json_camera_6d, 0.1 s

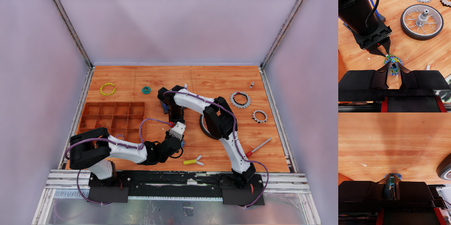R 40 95 1004, 6 61 79, 100 -5 -3, 11. L 45 126 939, 47 -44 77, 86 44 -27, 20. Camera 936, -2 -51 -86
{"right": {"position": [0.040, 0.095, 1.004], "rotation": [-0.022, -0.794, 0.608, 0.998, -0.052, -0.032], "gripper": 0.011}, "left": {"position": [0.045, 0.126, 0.939], "rotation": [0.224, -0.782, -0.581, 0.855, 0.444, -0.268], "gripper": 0.020}}

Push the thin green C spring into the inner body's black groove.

{"right": {"position": [0.042, 0.101, 1.001], "rotation": [-0.029, -0.794, 0.607, 0.997, -0.067, -0.040], "gripper": 0.000}, "left": {"position": [0.045, 0.126, 0.939], "rotation": [0.224, -0.782, -0.581, 0.855, 0.444, -0.269], "gripper": 0.000}}
